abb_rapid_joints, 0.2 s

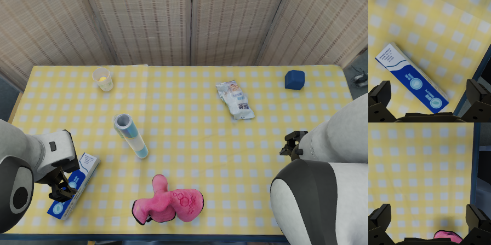R joints 0 -41 0 -153 0 112 46, 330 -253 320, 0 0 -100, -100 1 0, 85. L joints 10 -36 -1 -162 -1 126 28, 324 300 237, 0 -1 -100, -90 -44 0, 85. Camera 220 -19 854, 40 2 -92, 3 -100 -1
T_ROB_R: MoveAbsJ [0.3,-41.2,-0.2,-153.1,-0.4,112.1,45.7], vmax, fine, tool0;
T_ROB_R: g_MoveTo 84.9;
T_ROB_L: MoveAbsJ [9.8,-35.6,-0.7,-162.3,-0.8,126.4,28.4], vmax, fine, tool0;
T_ROB_L: g_MoveTo 84.9;

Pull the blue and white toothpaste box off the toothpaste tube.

T_ROB_L: MoveAbsJ [13.0,-30.9,-0.7,-163.7,-0.8,132.7,23.3], vmax, fine, tool0;
